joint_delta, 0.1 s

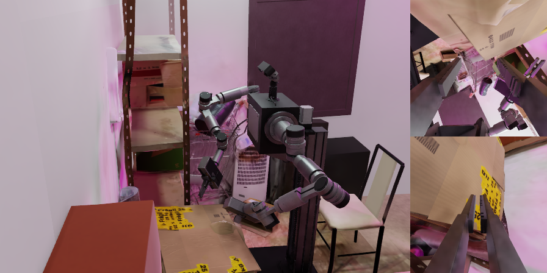R joints -10 110 -28 -82 7 41 24, 371 174 151, 45 76 -47, 47 24 85, 6. L joints 6 -3 45 -122 32 -30 147, 234 293 114, 16 -80 -57, 88 -14 44, 48. Camera 527 1773 1033, -10 -93 -34, -99 11 0

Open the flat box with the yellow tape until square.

R467493496516451507509498 L500500500500500500500498
